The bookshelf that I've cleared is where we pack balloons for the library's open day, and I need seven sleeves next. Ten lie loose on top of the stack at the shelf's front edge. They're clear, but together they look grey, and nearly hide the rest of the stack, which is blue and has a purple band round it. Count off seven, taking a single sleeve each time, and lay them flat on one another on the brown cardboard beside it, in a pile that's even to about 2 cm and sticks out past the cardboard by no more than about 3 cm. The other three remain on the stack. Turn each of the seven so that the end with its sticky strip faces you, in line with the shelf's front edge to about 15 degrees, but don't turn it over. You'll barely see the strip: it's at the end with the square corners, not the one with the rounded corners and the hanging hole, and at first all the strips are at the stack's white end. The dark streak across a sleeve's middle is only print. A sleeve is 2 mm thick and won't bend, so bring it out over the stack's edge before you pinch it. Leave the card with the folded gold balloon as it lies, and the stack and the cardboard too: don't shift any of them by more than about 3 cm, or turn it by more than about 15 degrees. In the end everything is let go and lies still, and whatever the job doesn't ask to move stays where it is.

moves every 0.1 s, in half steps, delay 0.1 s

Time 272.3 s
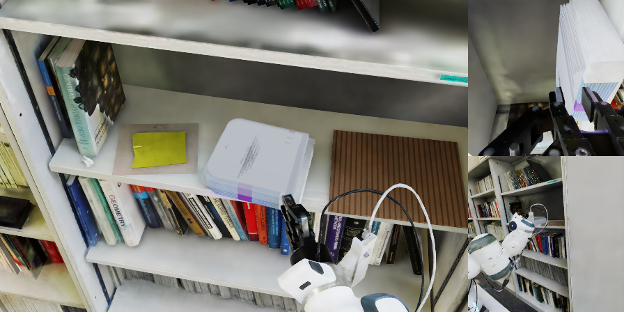C547 R521710415474500597500600500023e576730257

R498502496
R497502498
R497502498
R497502498
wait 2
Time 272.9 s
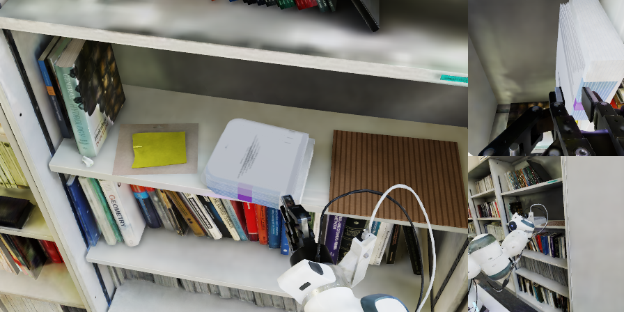C547 R521711415474500597500600500023e576730257

hold
hold
hold
hold
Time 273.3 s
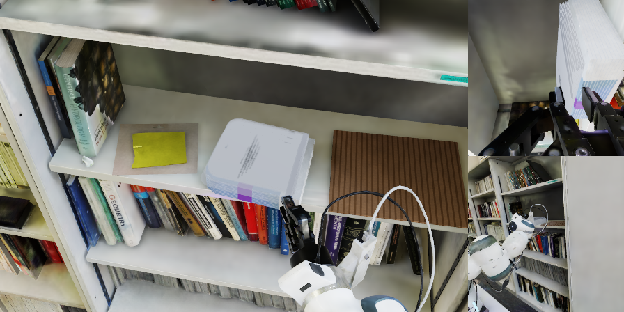C547 R521711415473500596498600500023e576731257

hold
hold
hold
R501500503499500497477
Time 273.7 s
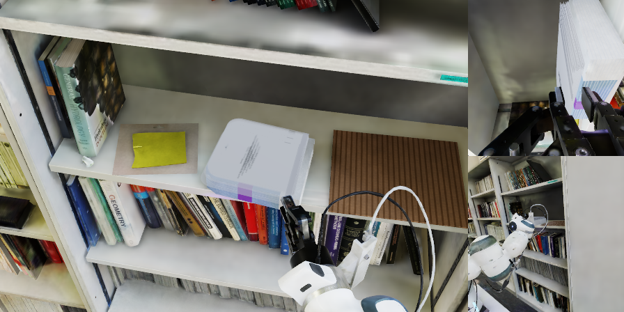C547 R521711415473500596499600500023e576731257

R501498503500500500477
R501498503500500500479
R501498503500500500488
hold
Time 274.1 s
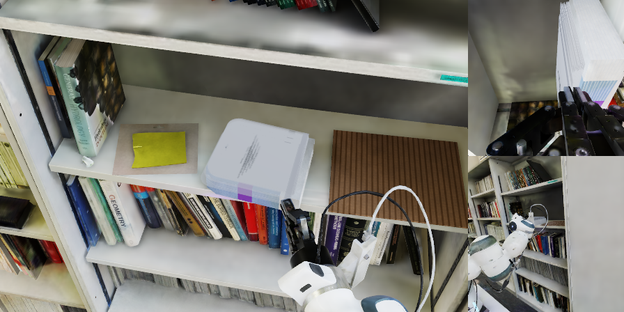C547 R521711415473500596500600500002e576731257

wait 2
R501480498505500508500
R502460497508500514498
R521452482508516514498
R540452471507532512498
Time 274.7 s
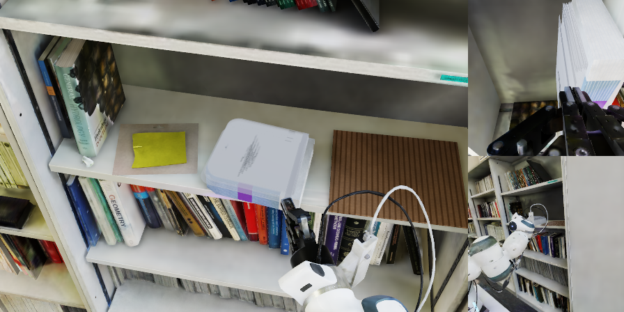C547 R521709415474498597498600501002e576733257

R559466464505544510498e506522442
R572480458506550509498e502506430
R584490461505552508498
R589494469504554505498
